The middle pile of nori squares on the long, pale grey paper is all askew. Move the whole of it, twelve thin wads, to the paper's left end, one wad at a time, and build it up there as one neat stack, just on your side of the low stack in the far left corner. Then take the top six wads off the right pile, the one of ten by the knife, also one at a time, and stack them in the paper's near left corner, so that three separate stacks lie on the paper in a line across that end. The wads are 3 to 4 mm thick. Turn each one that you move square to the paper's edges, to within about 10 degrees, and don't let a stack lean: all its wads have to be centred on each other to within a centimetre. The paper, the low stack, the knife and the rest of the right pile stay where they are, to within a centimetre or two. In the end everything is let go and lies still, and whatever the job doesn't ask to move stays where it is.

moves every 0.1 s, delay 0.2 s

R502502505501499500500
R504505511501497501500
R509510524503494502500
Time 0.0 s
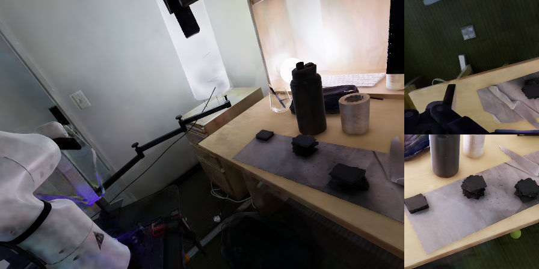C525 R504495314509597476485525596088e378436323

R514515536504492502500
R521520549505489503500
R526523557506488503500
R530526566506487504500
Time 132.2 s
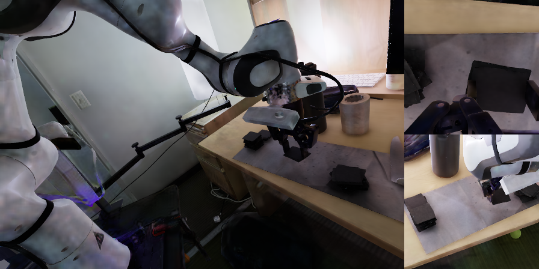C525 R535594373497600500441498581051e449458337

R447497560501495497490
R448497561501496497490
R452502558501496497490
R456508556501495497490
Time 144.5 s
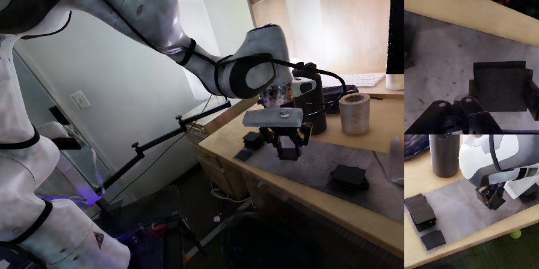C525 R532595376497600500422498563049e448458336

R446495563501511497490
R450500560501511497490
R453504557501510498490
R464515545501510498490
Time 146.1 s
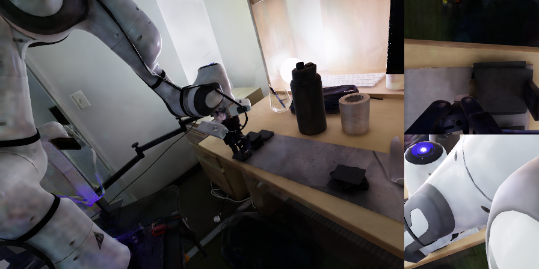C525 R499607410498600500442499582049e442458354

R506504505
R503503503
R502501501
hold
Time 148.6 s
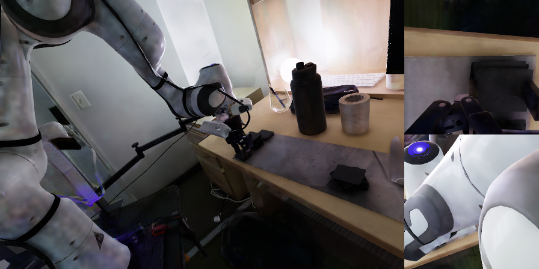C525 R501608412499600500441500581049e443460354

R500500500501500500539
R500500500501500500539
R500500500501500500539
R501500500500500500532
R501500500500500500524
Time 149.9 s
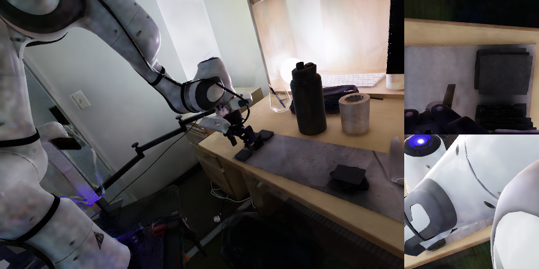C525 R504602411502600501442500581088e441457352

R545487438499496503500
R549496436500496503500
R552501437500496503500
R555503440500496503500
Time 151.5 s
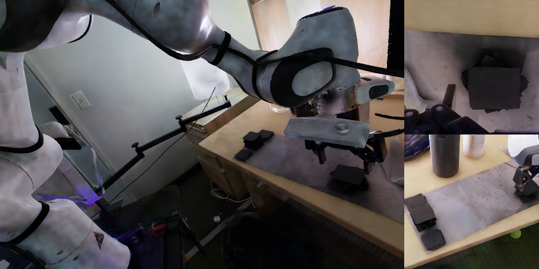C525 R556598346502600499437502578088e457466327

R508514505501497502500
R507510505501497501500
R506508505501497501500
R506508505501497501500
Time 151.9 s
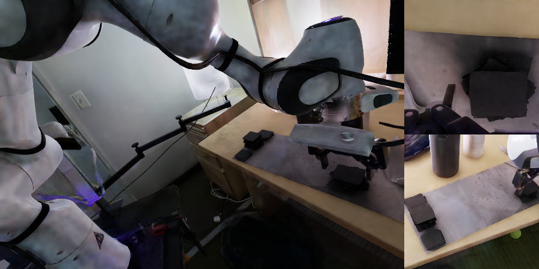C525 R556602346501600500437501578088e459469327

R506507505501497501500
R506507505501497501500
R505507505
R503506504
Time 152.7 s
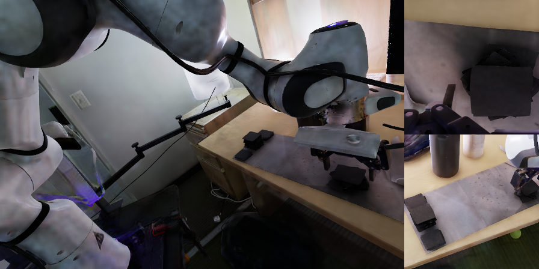C525 R558604347500600501435500576088e461472327

R498498498
R498499499
R498499499
R498499499
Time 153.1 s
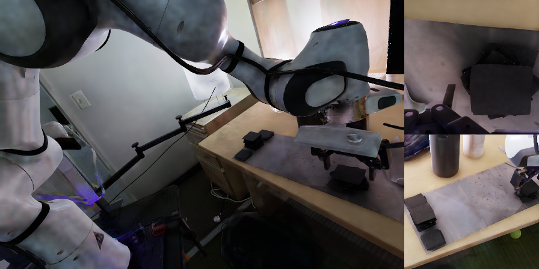C525 R558604347500600501435499576088e461472327

R498499499
R498499499
R498499499
R498499499
R498499499
R498499499
R498499499
R498499500
R498498500
R498498500
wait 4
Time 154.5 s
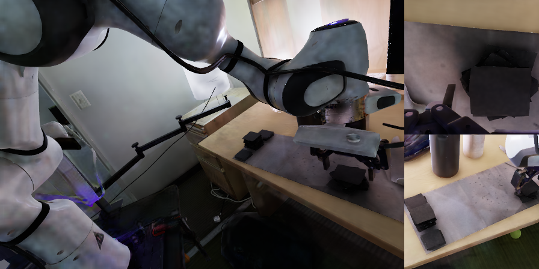C525 R558603347500600501435499576088e461472327

hold
hold
R501501500500501500460
R501501500500501500460
R501501500500501500460
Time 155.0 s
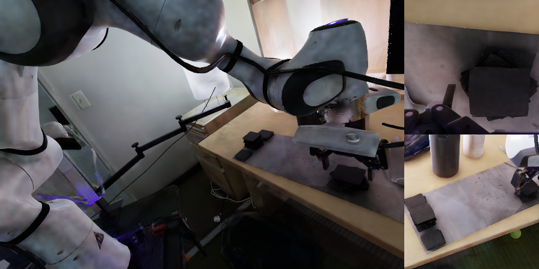C525 R557603347499600500435499576087e461471327

R501501500500501500460
R501501500500500500460
R501501500500500500460
R501501500500500500460
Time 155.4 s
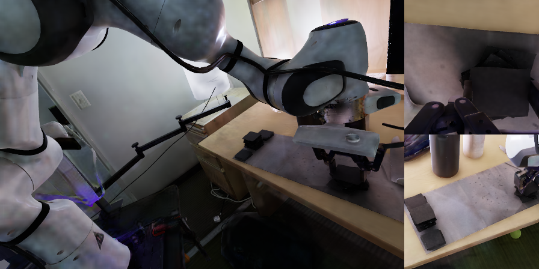C525 R557603347499600501435499576056e461471327

R501501500500500500460
R501501500500500500460
hold
R501495501
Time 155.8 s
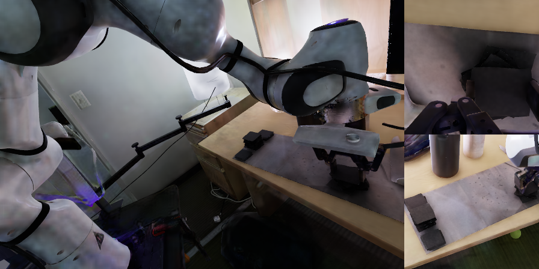C525 R558603347500600501435499576054e461471327

R501488501
R494478508
R487469516500501500490
R471470532
R456474545500503501490
R442483556499503501490
R435489562499503501490
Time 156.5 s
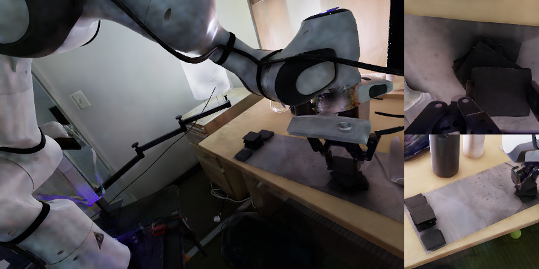C525 R556597352500600501435500576054e458467329

R434493563
R435495562500503499490
R436495560500503498490
R438494558500503498490
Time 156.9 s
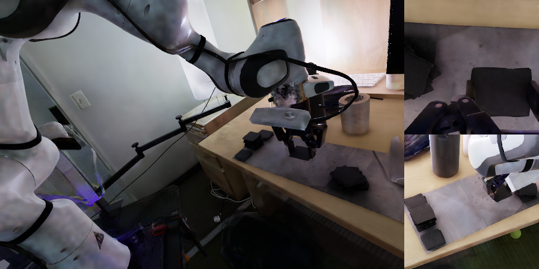C525 R539595372498600500437498577054e451460336

R439494558500502498490
R440494559500502498490
R444498556500502497490
R447502553499502497490
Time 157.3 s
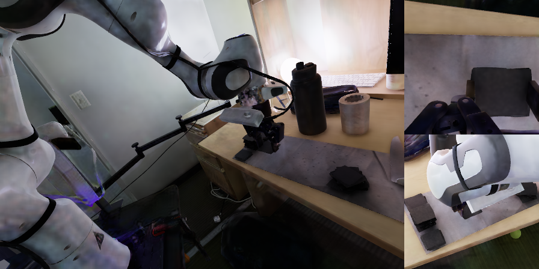C525 R520595392497600501438498579054e444456343

R458512541499502497490
R468520532500502497490
R483525518500502497490
R495529508
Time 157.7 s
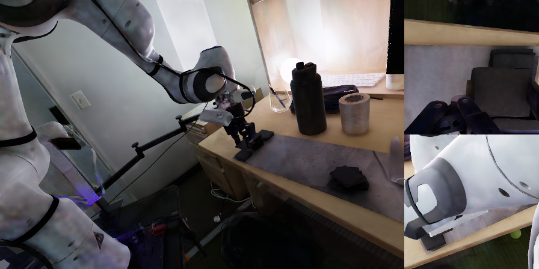C525 R504597409497600500440498580054e439454350

R503526502
R506522501
R506515502
R506510504
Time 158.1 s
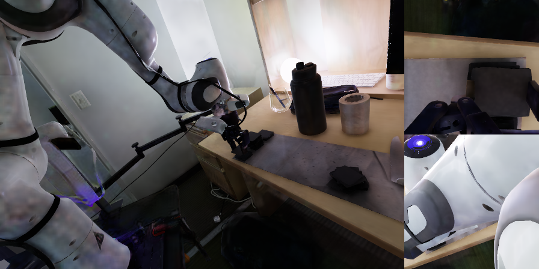C525 R500604411498600500441499581054e441456353

R506506506
R506504506
R506503506
R506502506
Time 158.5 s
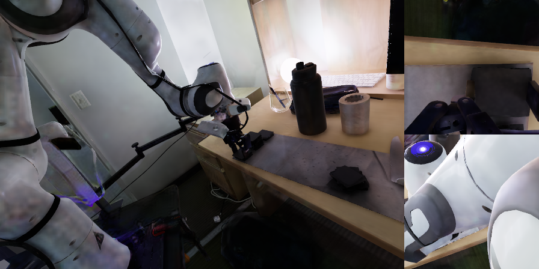C525 R499607410498600500441499581054e442458353

R507502506
R507502505
R506503505
R504503503
R502502502
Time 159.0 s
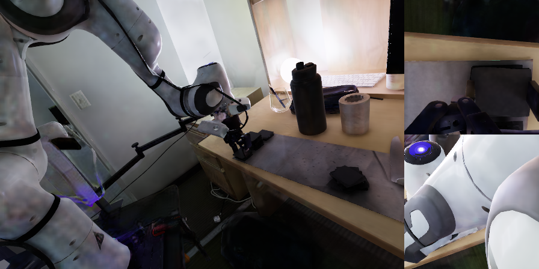C525 R500607411499600500441500581054e442458354

hold
hold
hold
hold
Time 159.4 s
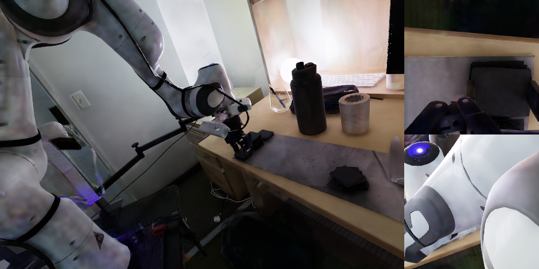C525 R501608412500600500441500581054e443459354

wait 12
R499499499500500501534
R499499499500500501534
R499499499500500501534
R499499499500500501528
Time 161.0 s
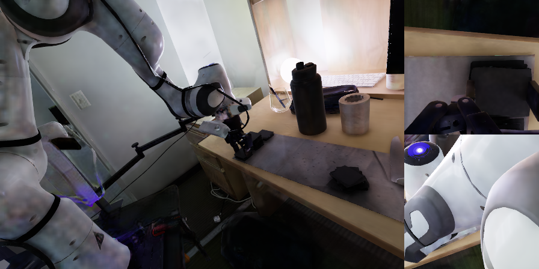C525 R501607412500600500441500581057e443459354

R499499499500500501519
R499499499500500501510
R499493499
R499487499
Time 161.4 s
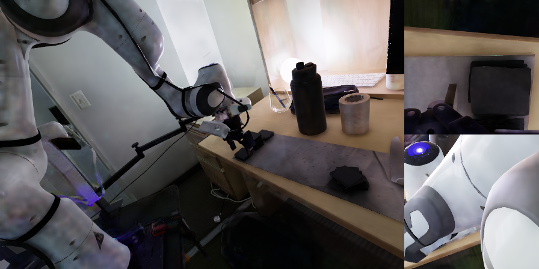C525 R501607412500600500441500581087e443459354

R502474495500502501500
R505463492500504501500
R518462476500505501500
R528466462501506501500
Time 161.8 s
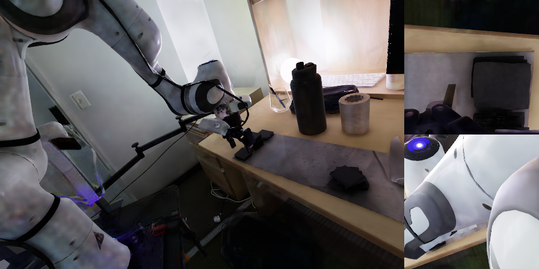C525 R502604411500600500442500582088e442457353

R540478447501506501500
R547490439501506501500
R551499435501505501500
R554503437501505501500
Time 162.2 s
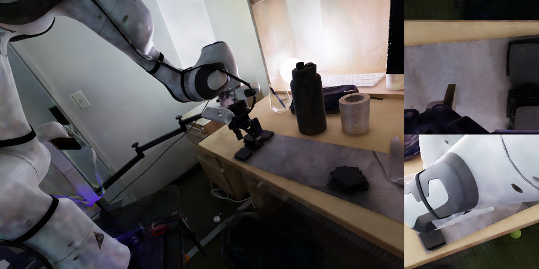C525 R512594400501600500449501586088e439453346

R557504440501505501500
R559505443501505502500
R561507445501505502500
R562509445501505502500
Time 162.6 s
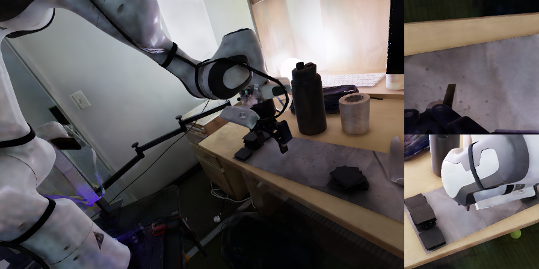C525 R527592378501600499456501590088e443453339

R561512448501505502500
R559515451502505501500
R552522460502505501500
R545528467502505501500
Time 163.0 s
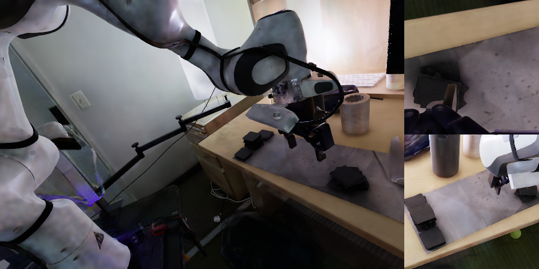C525 R543591359501600499463501593088e449458334

R532533481501503502500
R523536492501502502500
R515532500
R510527504
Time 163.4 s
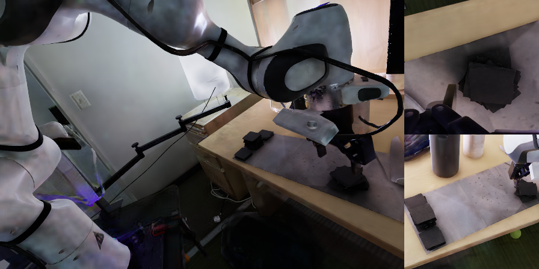C525 R554596347500600499469501595088e456465330

R509520504
R508515504
R508511504
R507510503
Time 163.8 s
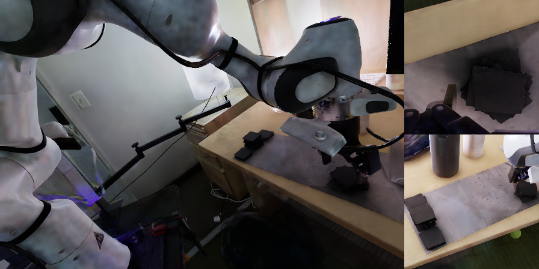C525 R555602347499600499470500595088e459469330

R507509503
R507509503
R507509503
R506509503
R505509503
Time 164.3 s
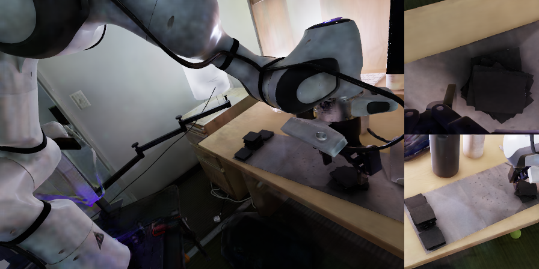C525 R556602347499600499470500595088e460470330

R504507502
R504504501
R503501501
R502499500
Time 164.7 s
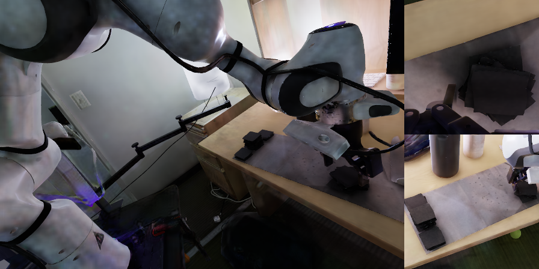C525 R557605348498600500470499595088e461472330

R500498500
R499498499
R498499499
R498499499
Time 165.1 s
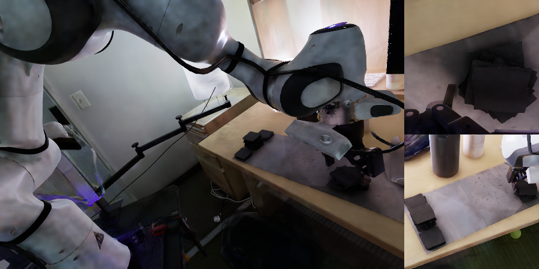C525 R558605348499600500469500595088e461472331

R498499500
R498499500
R498499500
R498499500
R498499500
R498499500
R498499500
R498499500
R498499500
R498499500
R498498500
R499498500
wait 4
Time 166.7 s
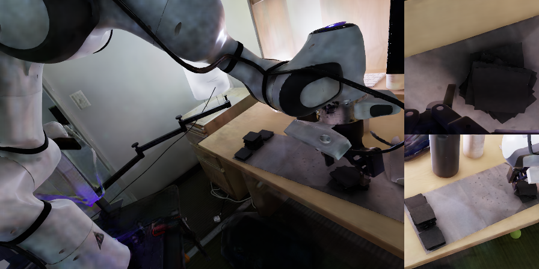C525 R557604348499600500469500595088e461472331

hold
R500501500500500500460
R500501500500500500460
R500501500500500500460
R500500500500500499460
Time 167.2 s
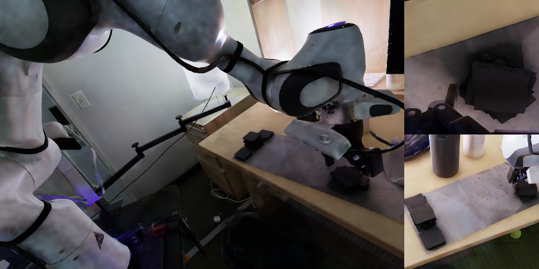C525 R557604348499600500469500595081e461472331

R501500500500500499460
R500500500500500500460
R499500500500500500460
R499501500500500500460
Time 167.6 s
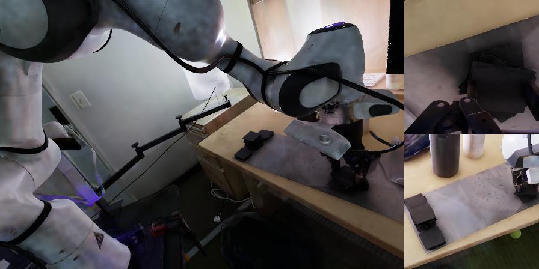C525 R557604348500600500469500595051e461472331

R500500500500500500460
hold
R500494500
R500488500
R494477507500498500490
R487468513500495501490
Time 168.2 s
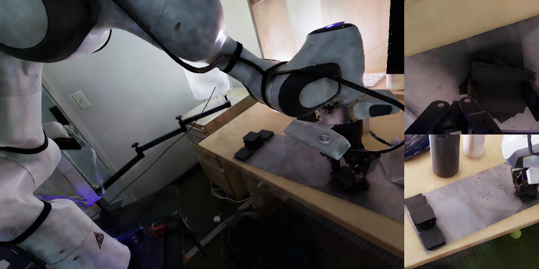C525 R557604348500600500469500595051e460471331

R472469529500492501490
R458473541500490502490
R446482552499489502490
R439489558499489501490
